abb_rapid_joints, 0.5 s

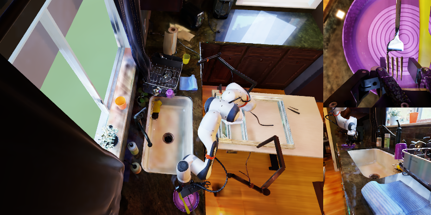R joints 40 47 22 -88 5 143 112, 351 675 20, -18 34 -92, 88 47 0, 40. Camera 518 752 1428, 5 -46 -89, -99 -11 0
MoveAbsJ [40.4,47.2,22.4,-87.5,5.0,143.4,111.5], vmax, fine, tool0;
g_MoveTo 39.6;

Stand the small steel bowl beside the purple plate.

MoveAbsJ [39.1,36.5,20.8,-92.1,4.4,134.6,112.9], vmax, fine, tool0;
g_MoveTo 45.7;
